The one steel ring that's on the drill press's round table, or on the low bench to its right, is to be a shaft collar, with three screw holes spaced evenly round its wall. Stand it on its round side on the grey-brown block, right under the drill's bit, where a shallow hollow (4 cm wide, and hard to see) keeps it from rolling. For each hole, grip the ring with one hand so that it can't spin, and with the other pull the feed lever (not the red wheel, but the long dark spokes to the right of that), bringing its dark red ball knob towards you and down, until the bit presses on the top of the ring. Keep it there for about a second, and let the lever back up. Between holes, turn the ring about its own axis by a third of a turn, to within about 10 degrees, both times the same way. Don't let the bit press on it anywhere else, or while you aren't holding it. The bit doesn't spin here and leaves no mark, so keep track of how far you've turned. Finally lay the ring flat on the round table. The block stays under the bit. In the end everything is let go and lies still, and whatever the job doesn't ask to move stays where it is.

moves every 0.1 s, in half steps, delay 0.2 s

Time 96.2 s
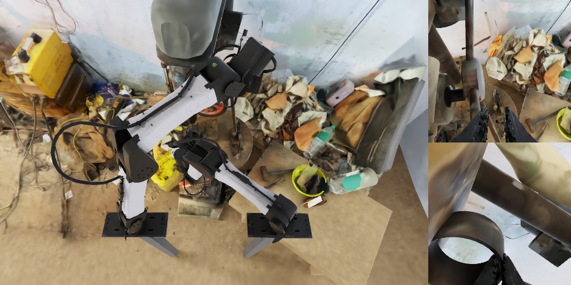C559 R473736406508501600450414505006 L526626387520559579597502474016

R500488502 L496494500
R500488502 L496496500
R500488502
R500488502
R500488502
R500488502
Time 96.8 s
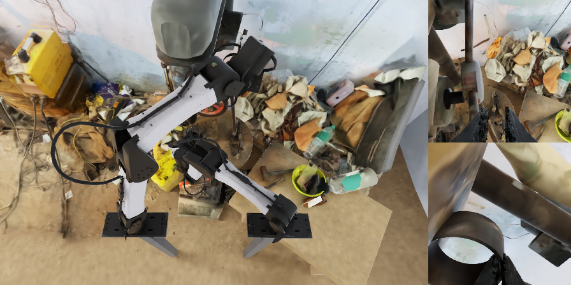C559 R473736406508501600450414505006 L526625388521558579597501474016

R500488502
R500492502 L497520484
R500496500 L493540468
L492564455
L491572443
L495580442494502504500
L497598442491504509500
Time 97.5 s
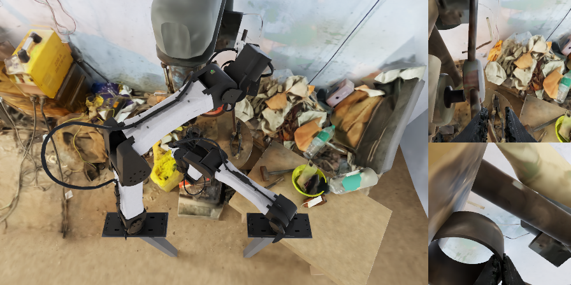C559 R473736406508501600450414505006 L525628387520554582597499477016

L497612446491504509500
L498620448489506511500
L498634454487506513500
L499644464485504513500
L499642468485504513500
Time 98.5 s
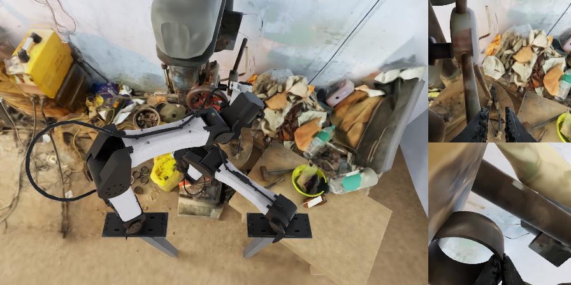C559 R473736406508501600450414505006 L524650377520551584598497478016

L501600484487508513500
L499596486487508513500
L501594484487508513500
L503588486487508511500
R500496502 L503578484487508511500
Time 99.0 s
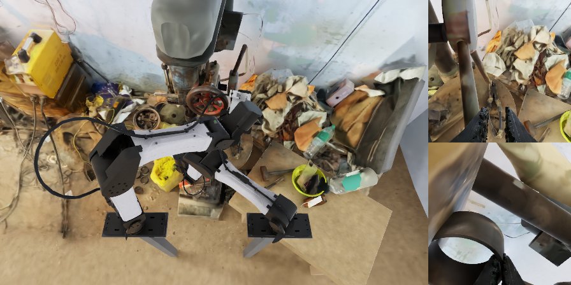C559 R473736405510502600450414506006 L524659378520551584598497479016

R500496502 L501576486487508511500
L501576486487508509500
L501578488489508509500
L501574488489508509500
L501568488489508509500
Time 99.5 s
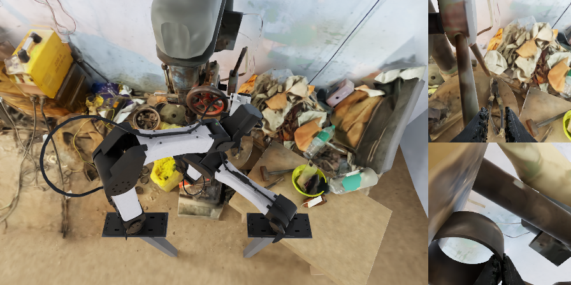C559 R473736405510502600450414506006 L524663378519552584598498479016

L501562486489508509500
L501558486489508509500
L501558486489508509500
L501558486489508509500
L501558486489508509500
L501558486489508509500
L501558486489508509500
L501558486489508509500
L501558486489508509500
L500520478489508509500
L500482472489508509500
L500440474489508509500
L498406476489508507500
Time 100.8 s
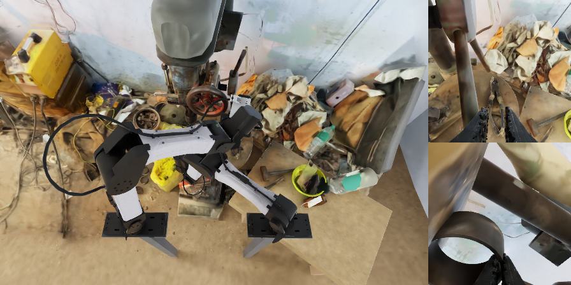C559 R473736405510502600450414506006 L524664378518552583598499479016

L497390486490508505500
L495392492490508505500
L498412498487512509500
L498430504481514514500
L503462512479514518500
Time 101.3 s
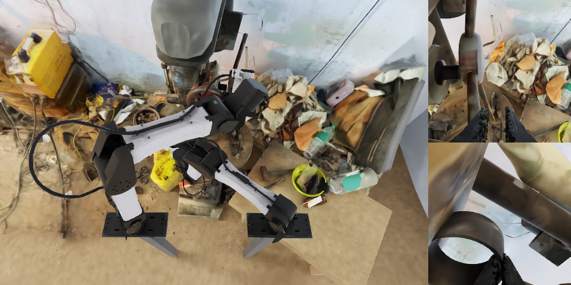C559 R473736405510502600450414506006 L524639382518548586598496482016

L507496515476516524500
L509526509476516528500
L501524514480512524500
L494520504486508519500
L494520497487508515500
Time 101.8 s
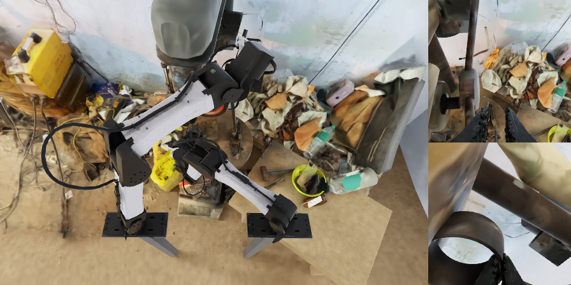C559 R473736405510502600450414506006 L527623388521551584598495478016

L495526490489508513500
L499528492491508511500
L501528494491508511500
L501526494493506509500
L500524496493506509500
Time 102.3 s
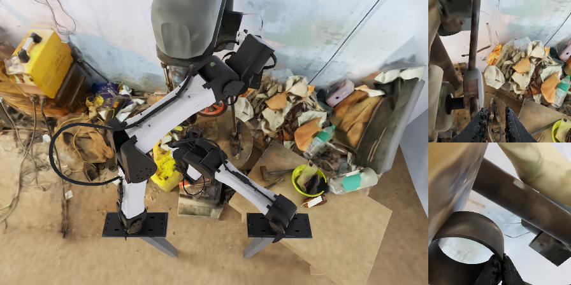C559 R473736405510502600450414506006 L526622389520554582597498478016

L500518498495504506500
L500514498
L500510500
L502504500
hold
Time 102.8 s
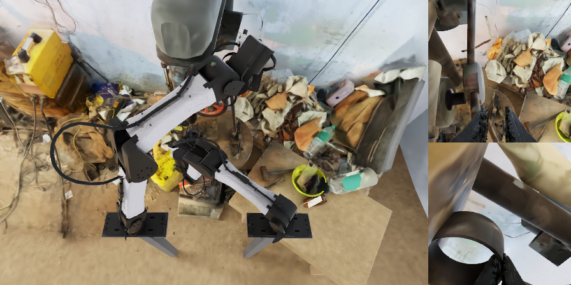C559 R473736405510502600450414506006 L526625388520557580597501475016

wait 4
R504500502503500510495
R506500503504500522495
R510498503505500534495
R512498501506500542495
R510498499506498548495
R512498499506496548495
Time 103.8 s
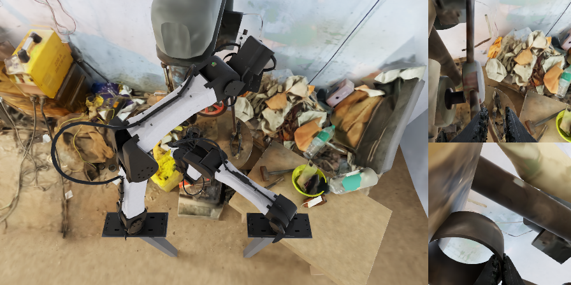C559 R473735406510501599455411506006 L526625388520558579597501475016

R512498499506496550495
R512500499504496550495
R508500497504494550495
R508500499504494548495
R508500499502494548495
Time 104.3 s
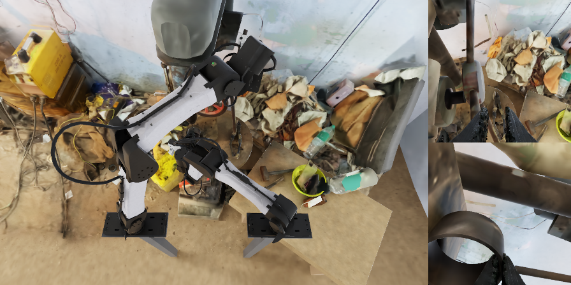C559 R475735405512501599476403503006 L526625388520558579597501475016

R508500499502494548495
R508500499502494548495
R508500499502496548495
R508502499502496548495
R508502499502494548495
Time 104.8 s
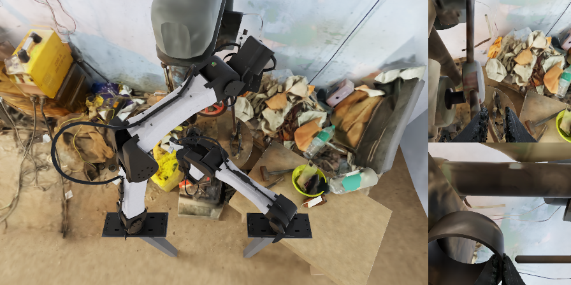C559 R477735405511501599503400501006 L526625388520558579597501475016

R506502499501494536495
R502502500500494524495
R498500500501494514495
R498500500501494508495
R498500500501494506495
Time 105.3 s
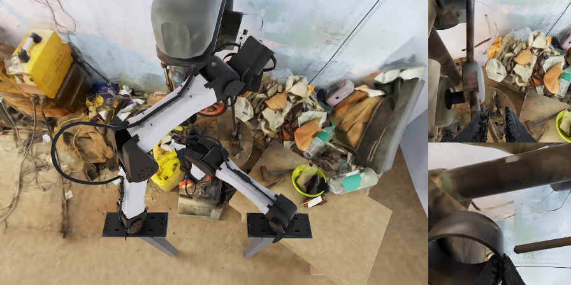C559 R479735405512502599522402499006 L526625388520558579597501475016

R502500500500494522495
R506500499501494536495
R506502499502496546495
R506502501504498550495
R508502501504498552495
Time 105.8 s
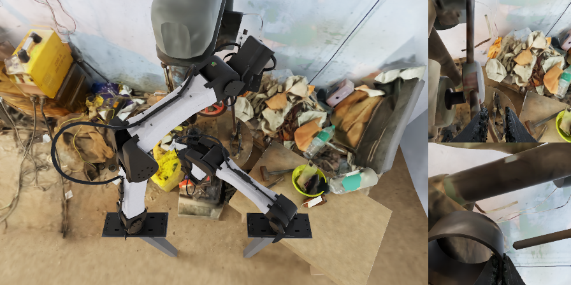C559 R479736405510503599533405499006 L526625388520558579597501475016

R508504499505500554495
R508504499505500556495
R508504499505500556495
R510506499505500556495
R508506499505500556495
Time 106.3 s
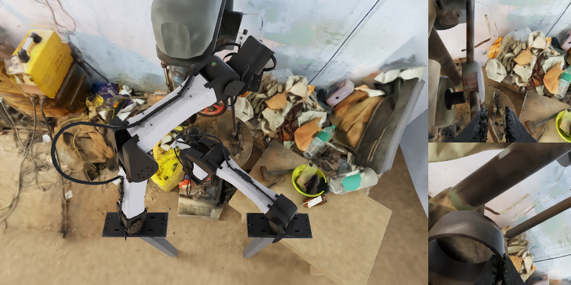C559 R480737405510504599560420497006 L526625388520558579597501475016

R508506499505500558495
R506508499505500558495
R506508499505500558495
R506508498505500558495
R504508498507500558495
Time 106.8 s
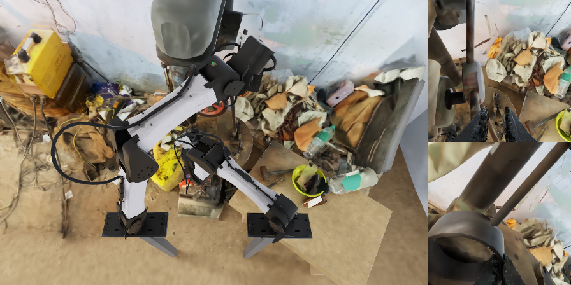C559 R482738405510505599580440495006 L526625388520558579597501475016

R506510498507502558495
R506510498507502560495
R506512498507502562495
R506512498509502561495
R504512498509502561495
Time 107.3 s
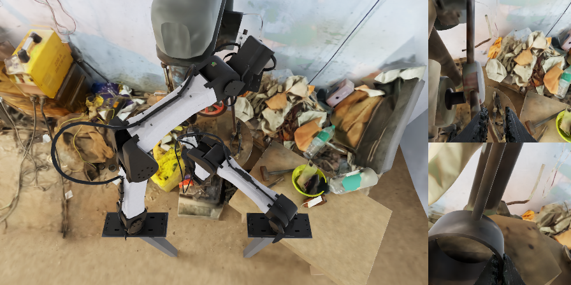C559 R483740405509508599595471493006 L526625388520557579597501475016

R502508498508502545495
R502504500509502531495
R504502500507502517495
R504500502507502511495
R504500500507502507495
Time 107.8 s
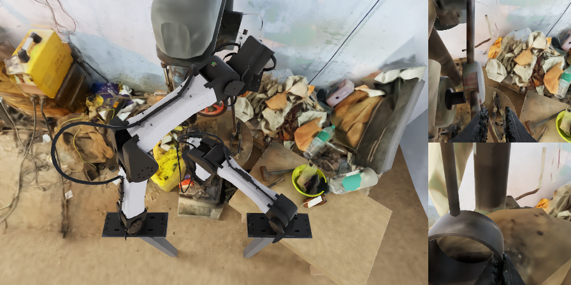C559 R483742405509509599600496492006 L526625388520557579597501475016

R504500500507502507495
R504500500504502506495
R506498499
R504498500
hold
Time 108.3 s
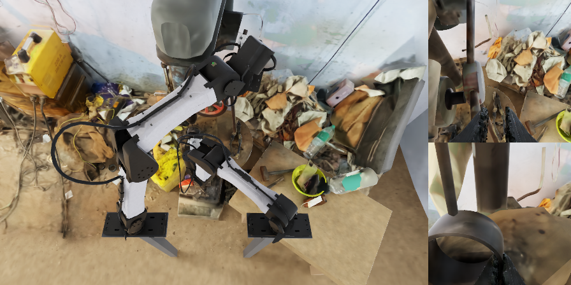C559 R483742405508507599600500492006 L526625388520557579597501475016

hold
hold
hold
L498520482
R498498498 L497542464
L492566453
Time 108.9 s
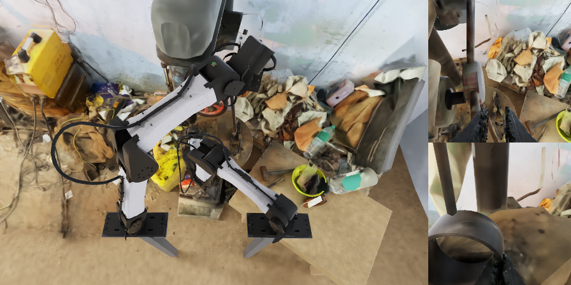C559 R483742405508507599600501492006 L526625388520557579597501475016

L493572442
L493588438
L493602444492502503500
L496614450492502503500
L496622456490502503500
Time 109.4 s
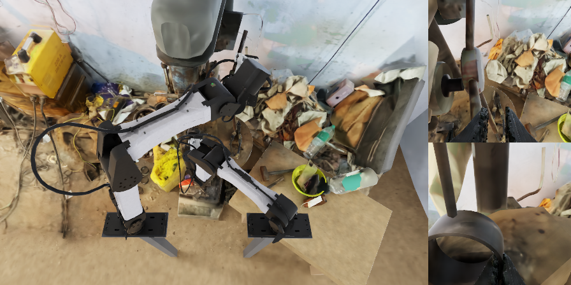C559 R483742405508507599600501492006 L525633383519554582597501477016

L497606466490502505500
L498610476490504505500
L498614482490504505500
L498624482490504505500
L499630486490504505500
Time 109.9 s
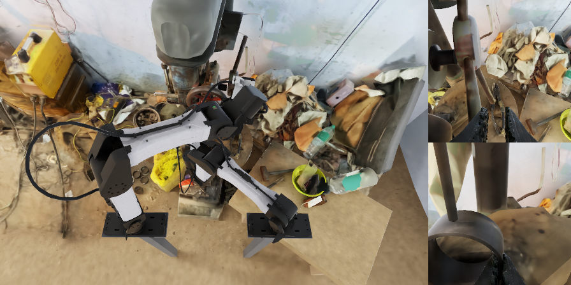C559 R483742405508507599600501492006 L524648377519553583597500477016

L498632494488504505500
L498632498489504507500
L500608496489506507500
L502594498490506505500
L502580502492506501500
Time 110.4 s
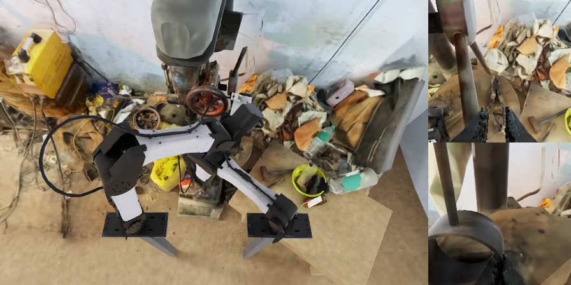C559 R483742405508507599600501492006 L524664377518553583598501478016

L500580504490506501500
L498582502490508503500
L496582494487508507500
L493586487483510509500
L491588485481510512500
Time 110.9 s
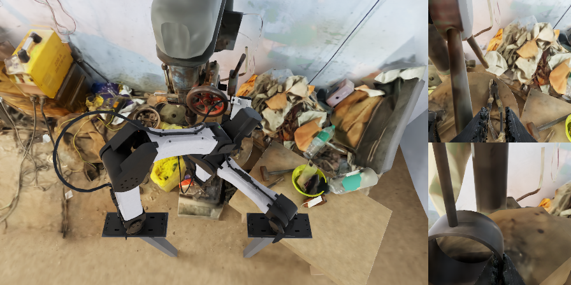C559 R483742405509507599600501491006 L525668380519550584598498479016

L488590481479510514500
L488596479477510514500
L486598477475510516500
L484596477475510516500
L484594475475510516500
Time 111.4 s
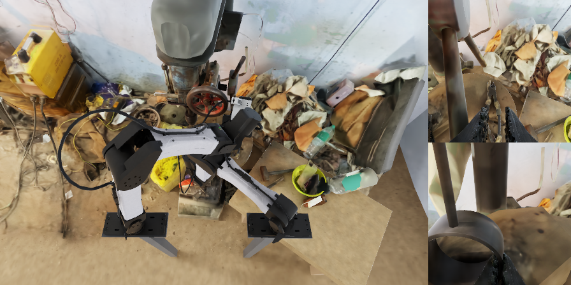C559 R483742405509507599600501491006 L526670382520549585598497479016

L482590475477508516500
L482590475477508516500
L482590473477508516500
L482588473477508516500
L482588473477508516500
L482588473477508516500
L482588473477508516500
L482588473477508516500
L482588473477508516500
L481592469473508518500
L479598468471508518500
L479602464467508519500
L479606460465510519500
L479604462467508519500
L479602462467510519500
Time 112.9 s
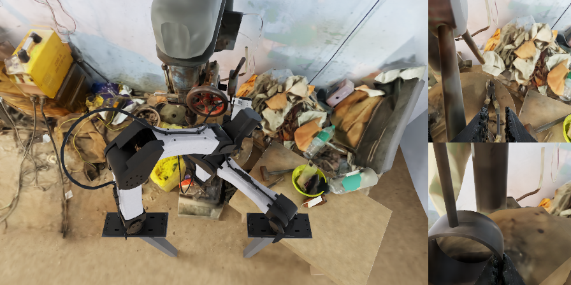C559 R483742405509507599600500491006 L527671382520550584598496479016

L479600462467508519500
L479600462470508521500
L479600462470508521500
L479600462470510521500
L479598462470510521500
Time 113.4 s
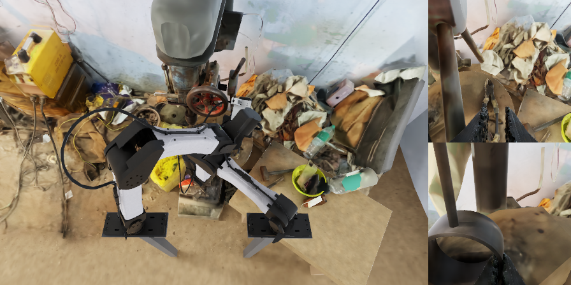C559 R483742405509507599600500491006 L527671382521550584598495479016

L477598462470510521500
L479598462470510521500
L479598462470510521500
L477598462470510521500
L479600462470510521500
L479568462476508520500
L481538459481508518500
L481508459487508517500
L477508464489508517500
L478486458487508515500
L480466456487508515500
L484448453487508515500
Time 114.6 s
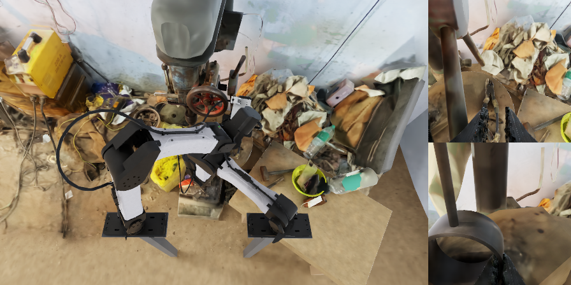C559 R483742405509507599600500491006 L526670381521551584598495479016

L484460457489506513500
L487456461489506513500
L489458463485508513500
L493448466485510513500
L493462464485510511500
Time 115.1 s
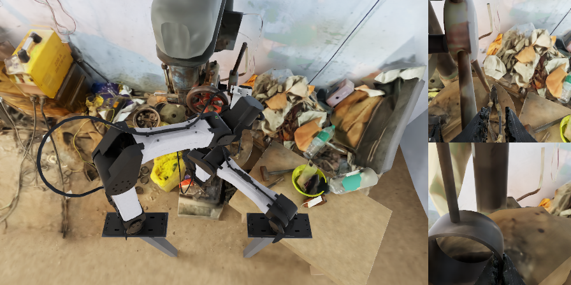C559 R483742404509507599600500491006 L525657380519550584598497480016

L494462472485510511500
L496460478485512511500
L497450486485512509500
L500454498485512509500
R502498502 L502472504483512511500
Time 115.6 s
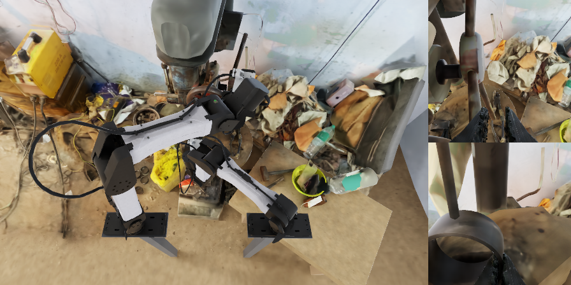C559 R483742404509507599600500491006 L524642381517550585598499481016

R502496502 L504498506479512516500
L505530494478514520500
R500496502 L507538489478516520500
R500496500 L504528496483512515500
R500494500 L506522499483512513500
